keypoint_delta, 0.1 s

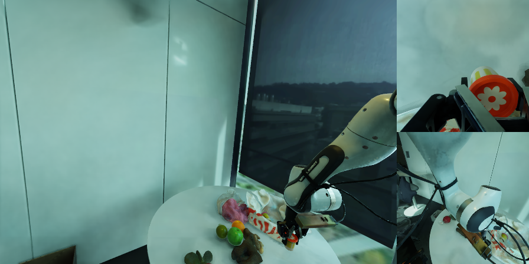R 439 544 617, 0 100 2, -99 0 -14, 52. Camera 684, 1 14 99, 100 -7 0

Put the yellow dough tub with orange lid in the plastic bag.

R517492570462501492540501502
